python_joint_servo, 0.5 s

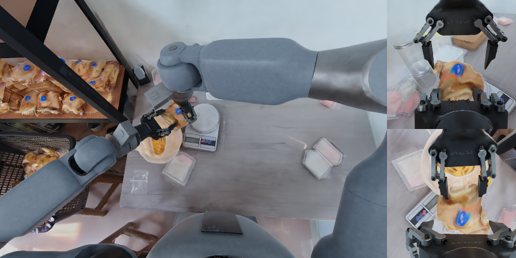R joints -120 -84 97 88 45 -31 -57, 444 129 239, 11 15 -98, 79 59 18, 100. L joints 144 -2 -101 -134 -63 27 5, 427 166 222, 61 -51 -60, -75 -62 -24, 57. Camera 155 11 873, 33 11 -94, 4 -99 -10
right.servo_j([-2.102, -1.471, 1.697, 1.541, 0.782, -0.545, -0.992])
right.gripper.move(0.100)
left.servo_j([2.514, -0.036, -1.770, -2.337, -1.102, 0.469, 0.095])
left.gripper.move(0.057)

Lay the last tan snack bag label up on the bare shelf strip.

right.servo_j([-1.980, -1.440, 1.715, 1.543, 0.839, -0.519, -1.075])
left.servo_j([2.518, -0.382, -1.809, -2.327, -1.043, 0.444, 0.300])
left.gripper.move(0.016)
